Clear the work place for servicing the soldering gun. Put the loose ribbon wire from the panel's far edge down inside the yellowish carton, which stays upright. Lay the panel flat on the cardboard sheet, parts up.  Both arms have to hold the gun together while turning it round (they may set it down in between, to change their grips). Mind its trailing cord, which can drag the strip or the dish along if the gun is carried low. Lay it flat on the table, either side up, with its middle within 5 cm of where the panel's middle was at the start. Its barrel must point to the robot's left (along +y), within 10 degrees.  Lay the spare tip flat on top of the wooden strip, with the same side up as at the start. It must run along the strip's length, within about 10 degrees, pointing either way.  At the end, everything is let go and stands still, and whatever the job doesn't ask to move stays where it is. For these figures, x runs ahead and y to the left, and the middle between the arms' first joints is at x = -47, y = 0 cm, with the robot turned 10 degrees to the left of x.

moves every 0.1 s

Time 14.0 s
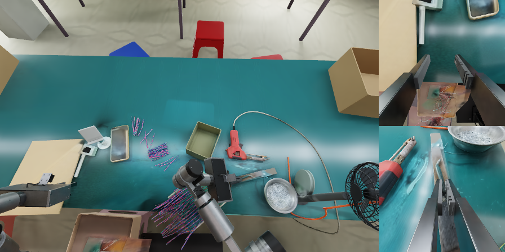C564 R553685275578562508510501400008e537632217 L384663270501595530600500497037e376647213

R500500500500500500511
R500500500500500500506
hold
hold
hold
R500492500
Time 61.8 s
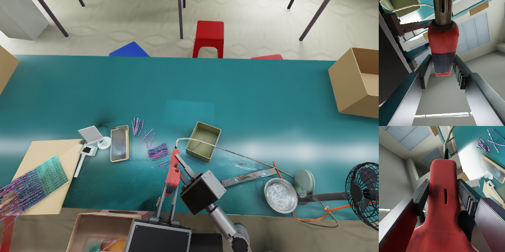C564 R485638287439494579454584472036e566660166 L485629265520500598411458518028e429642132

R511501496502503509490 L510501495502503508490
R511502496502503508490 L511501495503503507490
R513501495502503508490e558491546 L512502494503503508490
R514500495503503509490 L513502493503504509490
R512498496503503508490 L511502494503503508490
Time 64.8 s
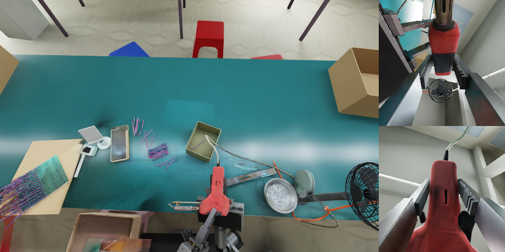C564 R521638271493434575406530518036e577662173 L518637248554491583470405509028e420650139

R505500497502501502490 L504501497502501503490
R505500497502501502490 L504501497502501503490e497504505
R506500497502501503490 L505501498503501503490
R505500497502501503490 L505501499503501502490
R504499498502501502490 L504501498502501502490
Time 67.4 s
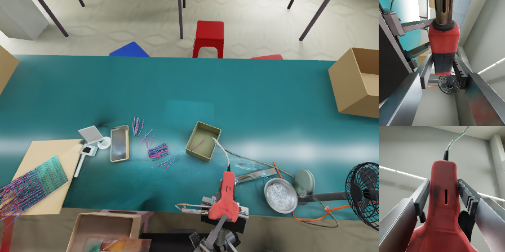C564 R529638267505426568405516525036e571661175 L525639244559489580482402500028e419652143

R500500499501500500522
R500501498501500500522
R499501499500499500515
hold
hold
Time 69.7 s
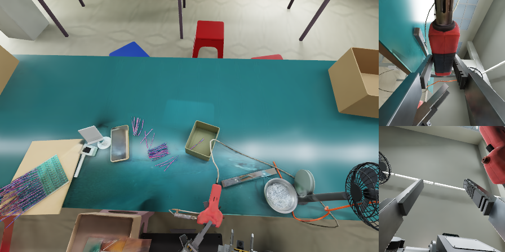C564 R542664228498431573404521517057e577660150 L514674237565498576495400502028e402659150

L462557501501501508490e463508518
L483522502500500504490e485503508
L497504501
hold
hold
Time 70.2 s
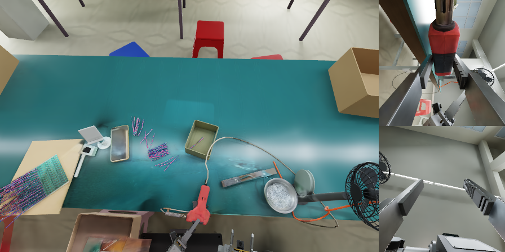C564 R542664228498431573404521517057e577660150 L507684238566502576501400501028e393661155

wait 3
L499501501
L499502502500501500490e495502511
L500502502e494502513
hold
L499500501
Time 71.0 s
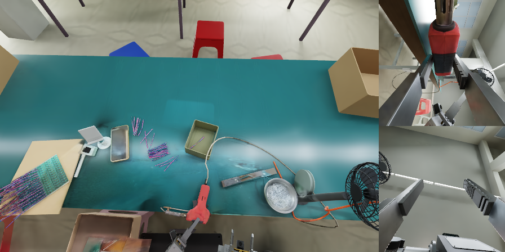C564 R542664228498431573404521517057e577660150 L506685239566502575501400502028e392661158

L499501501
L500502502501501500490
L500502502
L499501502
L499502502
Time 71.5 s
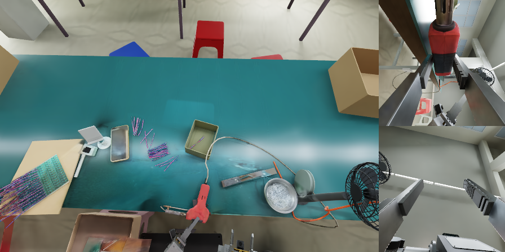C564 R542664228498431573404521517057e577660150 L506686239567501574501400501028e391661160

L500502502
L500501501500501500490
L500501501
L499503501
L499503501
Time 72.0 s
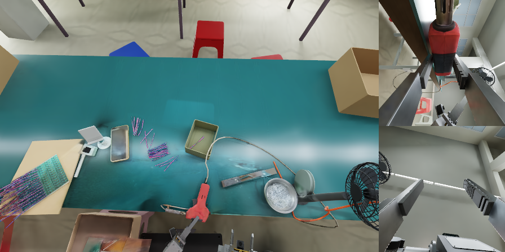C564 R542664228498431573404521517057e577660150 L506687240567501574501400501028e391662161

L500502500
L500502500
L500503500
L500502501
L500501501
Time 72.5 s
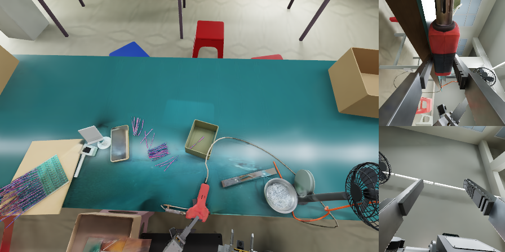C564 R542664228498431573404521517057e577660150 L506688240567501574501400501028e391662162

L500501500
L500502500
L500503500
L500503500
L500503501
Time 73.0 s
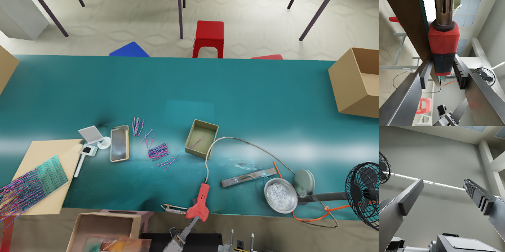C564 R542664228498431573404521517057e577660150 L506688240567500574500400500028e391662162

L500503500
L500502500
L500502500
L500503500
L500503500
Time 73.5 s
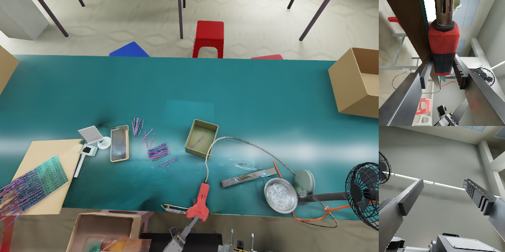C564 R542664228498431573404521517057e577660150 L506688240567499574500400500028e392662163

L500500500
hold
hold
hold
L500501500500500500537
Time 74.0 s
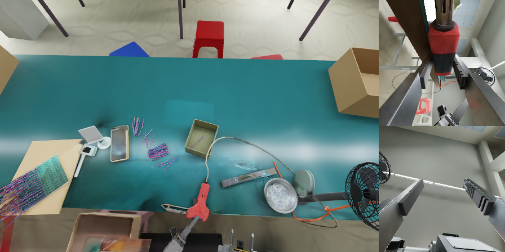C564 R542664228498431573404521517057e577660150 L506688240567500574500400500032e392662163

L499501499500500500537
L499501499500500500528
L499500500500500500514
hold
hold
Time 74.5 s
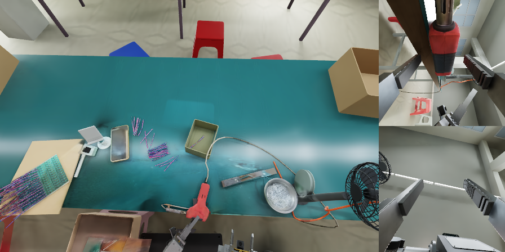C564 R542664228498431573404521517057e577660150 L506688240567500574500400500063e391662162

hold
L489502487e490499491
L469502465e469496475
L465502459e464494472
L482501477e481496485
L495501494
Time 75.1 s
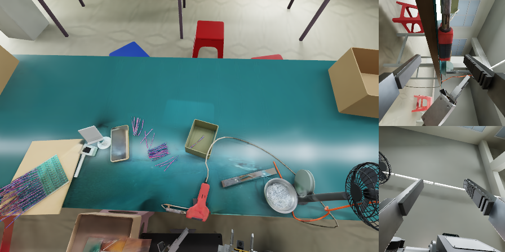C564 R542664228498431573404521517057e577660150 L495689228567500574500400500063e381660155

L500500500
hold
hold
hold
hold
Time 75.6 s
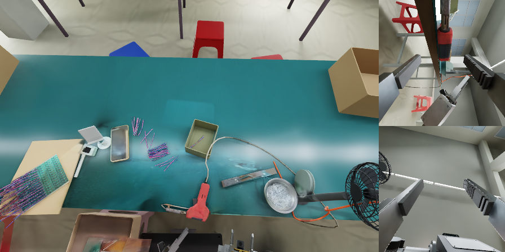C564 R542664228498431573404521517057e577660150 L495689228567500574500400500063e381660155

hold
hold
hold
hold
hold
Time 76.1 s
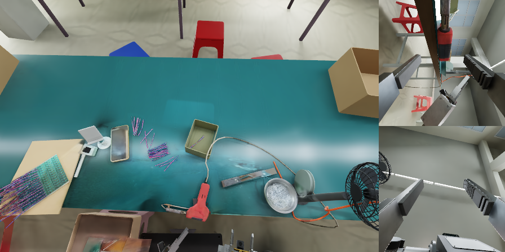C564 R542664228498431573404521517057e577660150 L495689228567500574500400500063e381660155

hold
hold
hold
hold
hold
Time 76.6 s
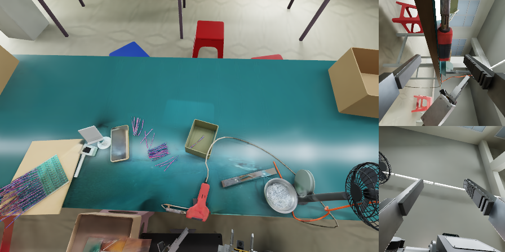C564 R542664228498431573404521517057e577660150 L495689228567500574500400500063e381660155

done
